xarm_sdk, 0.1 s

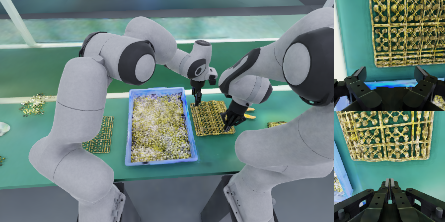R 261 -271 97, -24 25 -94, -6 -97 -24, 1. L 469 -153 81, -7 0 -100, -100 0 7, 85. Camera -236 50 858, 63 -4 -77, -7 -100 0
right.set_servo_cartesian([261.5, -271.4, 97.4, -165.8, 14.4, 0.2])
right.set_gripper_position(12)
left.set_servo_cartesian([468.9, -153.0, 80.9, 175.7, 0.3, -90.2])
left.set_gripper_position(850)

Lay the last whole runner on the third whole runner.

right.set_servo_cartesian([257.1, -239.7, 111.1, -166.0, 14.5, 0.2])
right.set_gripper_position(2)
left.set_servo_cartesian([463.9, -122.4, 94.8, 175.3, 0.1, -90.2])
left.set_gripper_position(849)
